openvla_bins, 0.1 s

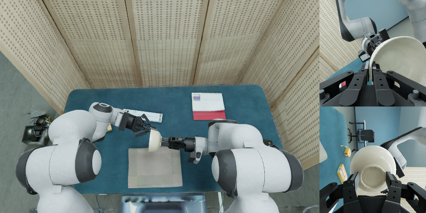R 21 182 999, -99 -10 3, 2 -50 -87, 49. L -35 119 1002, 94 33 -1, -33 94 0, 5. Camera 1170, -2 -50 -87

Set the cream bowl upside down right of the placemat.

128 128 128 128 128 128 27 127 127 127 128 128 128 133
